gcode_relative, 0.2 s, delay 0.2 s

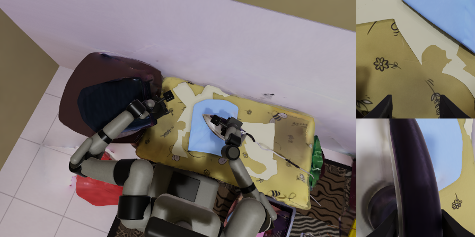R 465 -99 153, 49 13 -86, 86 -21 46, 32. L 419 229 189, 30 -43 -85, -69 -71 11, 38. Camera 119 58 1181, 27 9 -96, 33 -94 0

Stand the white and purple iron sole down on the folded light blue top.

T1 G91 G1 X-0.6 Y9.1 Z-9.1 A0.0 B0.2 C1.1 S0.0
T2 G91 G1 X0.0 Y0.0 Z0.0 A0.0 B0.0 C0.0 S39.4
